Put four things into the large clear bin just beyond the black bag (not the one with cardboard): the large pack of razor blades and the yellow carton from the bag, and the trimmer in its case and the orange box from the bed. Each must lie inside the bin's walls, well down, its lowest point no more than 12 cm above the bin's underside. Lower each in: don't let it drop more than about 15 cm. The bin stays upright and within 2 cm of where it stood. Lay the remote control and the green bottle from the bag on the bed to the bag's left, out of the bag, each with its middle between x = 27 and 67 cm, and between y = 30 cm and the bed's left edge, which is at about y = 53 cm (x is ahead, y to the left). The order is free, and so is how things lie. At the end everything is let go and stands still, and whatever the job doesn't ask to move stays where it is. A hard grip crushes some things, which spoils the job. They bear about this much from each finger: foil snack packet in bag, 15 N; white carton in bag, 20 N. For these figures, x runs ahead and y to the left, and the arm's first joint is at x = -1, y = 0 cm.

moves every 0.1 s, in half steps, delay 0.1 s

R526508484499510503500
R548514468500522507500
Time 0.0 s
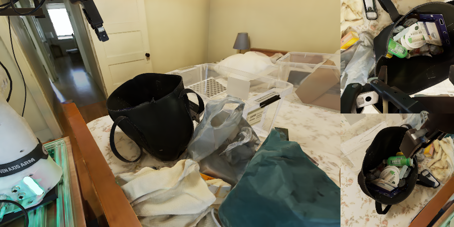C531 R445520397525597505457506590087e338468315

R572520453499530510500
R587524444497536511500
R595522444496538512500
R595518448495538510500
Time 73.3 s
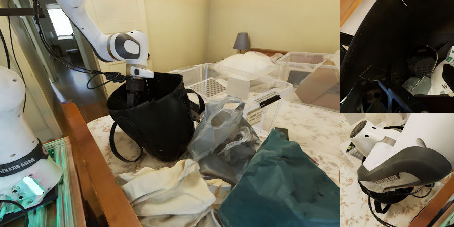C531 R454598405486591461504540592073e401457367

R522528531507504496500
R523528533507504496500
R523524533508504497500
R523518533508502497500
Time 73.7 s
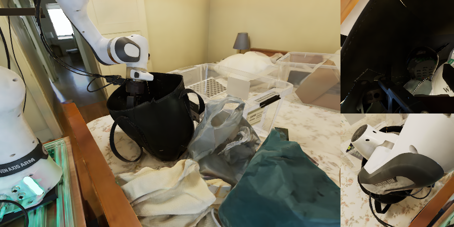C531 R454601404486591460504541591073e401458370

R524514535508502497500
R524510535508502497500
R525508534508502497500
R525508534508502497500
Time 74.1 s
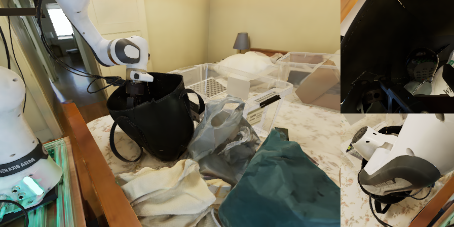C531 R454602404486591460504541591073e402458371

R524508527506502499500
R518506522
R513504513
R506502506
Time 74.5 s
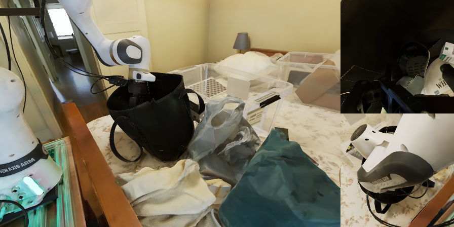C531 R456603408486592463506538592073e403459372

hold
hold
R496496498
R496496498
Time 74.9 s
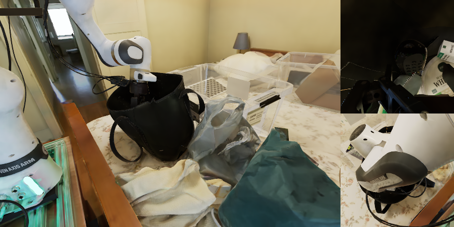C531 R457603409487592463505538592073e403460373

R496496498
R496496498
R496496498
R496496498
R496496498
R496496498
R493510493
R490526487
R488540481500502500500
R487550480
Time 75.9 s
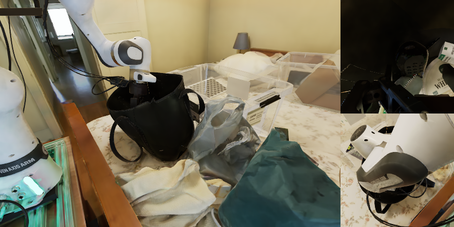C531 R456604408486592463505538592073e403460373

R489556479
R492558479
R496546486
R500542488
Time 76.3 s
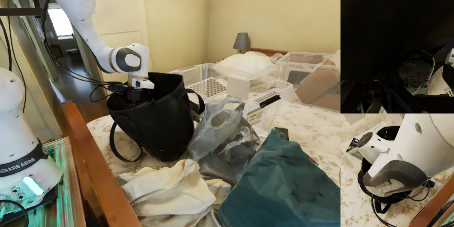C531 R454610404486592463506538592073e404461375

R502538492
R501532494
R500532493
R499532491
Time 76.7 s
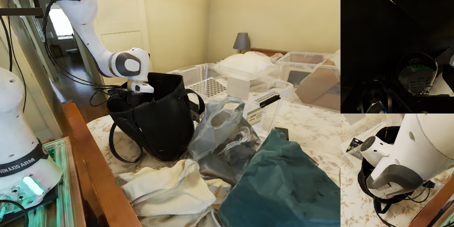C531 R454614403486592463506538592073e405462377

R501532490
R499534491
R500534493
R500534493
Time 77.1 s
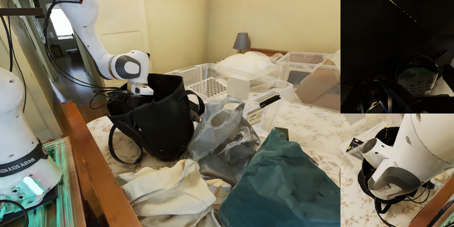C531 R453616403486592464506537593073e406463378

R500530493
R500526493
R500520493
R500518493
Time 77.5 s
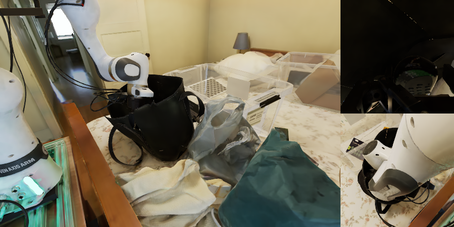C531 R453618403486592464506537593073e406464379

R500518493
R500518493
R500516493
R500512493
R500506493
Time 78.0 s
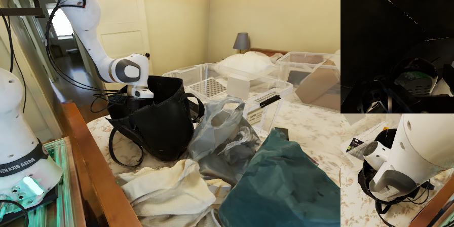C531 R453620403486592464506537593073e407465380

R500502493
R501500494
R501500494
hold
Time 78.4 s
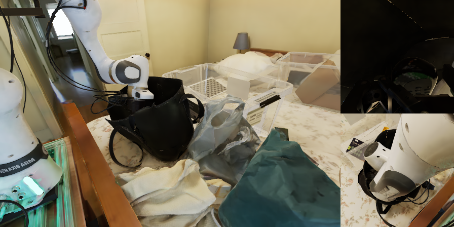C531 R453620403486592464506537593073e407465380

hold
hold
hold
hold
R499498498500502500460
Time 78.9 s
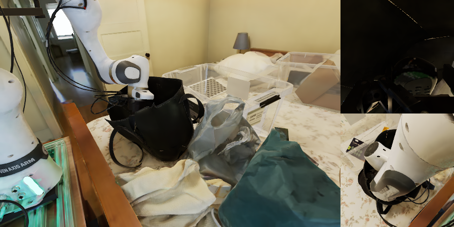C531 R453621402486592464506537593073e407465380

R499498498500502500460
R500498500500502500460
R500498504502500499460
R501498506502500499460
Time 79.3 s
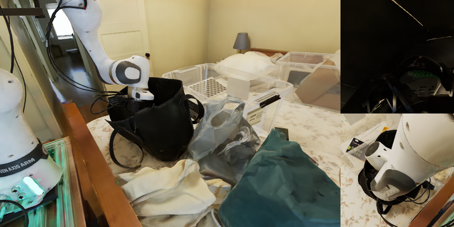C531 R453621401486592463506538592059e407465380

R501498506502500499460
R501498506502500499460
R501498506
R501498506
R501498506
R501498506
R501498506
R501498506
R501498506
R501498506
R501498506
R501498506
R501498506
R501498506
R501498506
R500498504
R500498504
R500498504
R500498504
R500498504
hold
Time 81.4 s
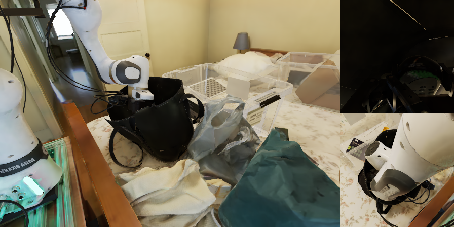C531 R453620402486592464507537592059e407465380

hold
hold
R493490504499502503490
R484482505500504507490
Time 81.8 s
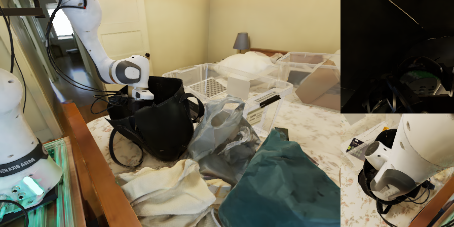C531 R453620402486592464507537593059e407465380

R476472508498506513490
R469464507498506515490
R460456511495508519490
R454448512495508522490
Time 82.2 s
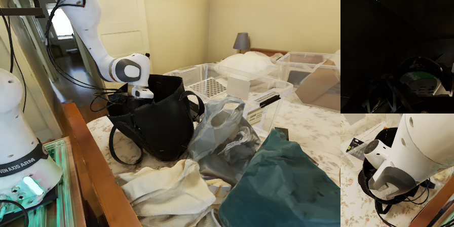C531 R452619403484592465508536593059e407464379

R450444514495508522490
R447442514495508522490
R447440514495508522490
R449438513494508520490
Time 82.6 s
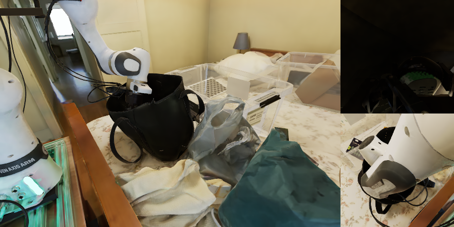C531 R447612407476591466509537592059e405462376

R451436512493508519490
R454434510493508516490
R465426515495506508490
R473418521497506502490
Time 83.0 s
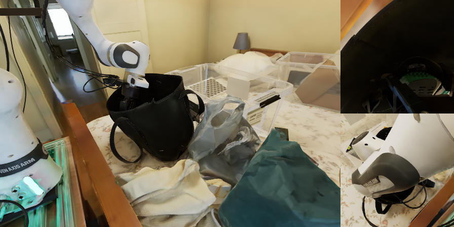C531 R441605411470589466508538592059e403459372

R478398530500506488490
R480384536504506476490
R475368536507508463490
R466360528512510455490
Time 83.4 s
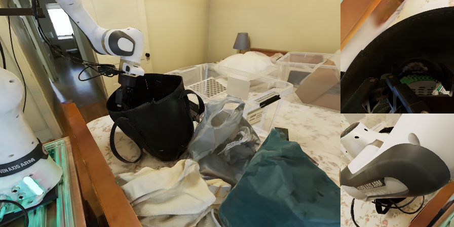C531 R439593418475592471512533594059e398455364

R458352519513510457490
R458348512515512460490
R465348508515512467490
R471348502511512477490
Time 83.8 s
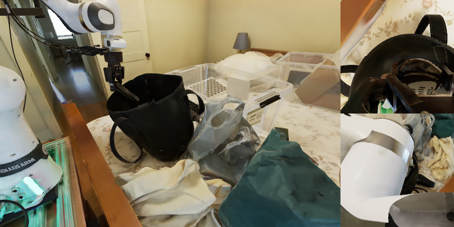C531 R434570429496598482519518596058e389450346

R481386488504510483490
R491422482498510489490
R501464476492508495490
R508490474489508497490
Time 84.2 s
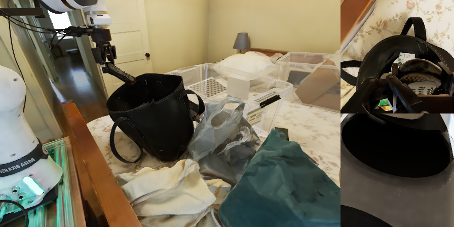C531 R430552432504600492522507597058e383450332

R508502474486508500490
R509504473486508500490
R509504473486506500490
R508504474486506500490
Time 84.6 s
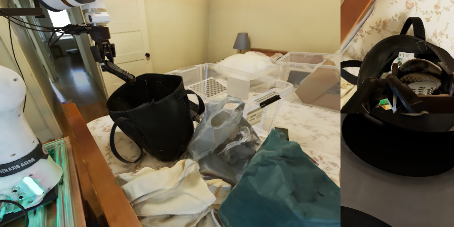C531 R430551432504600492523507597058e382450331

R509504480488506500490
R509502488493504500490
R509502495
R506502499
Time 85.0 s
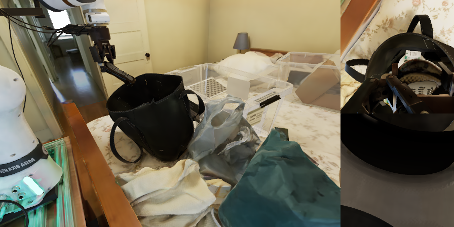C531 R430551429504599487525511596058e383450331

hold
hold
hold
hold
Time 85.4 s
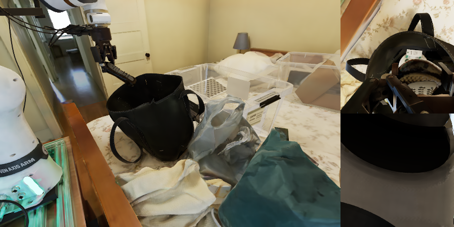C531 R431552429504599486525512596058e383450333

hold
R481492523501500497490
R466486547501502494490
R450480568500502493490
R440480582499502491490
R436484587499504491490
R437486588500504493490
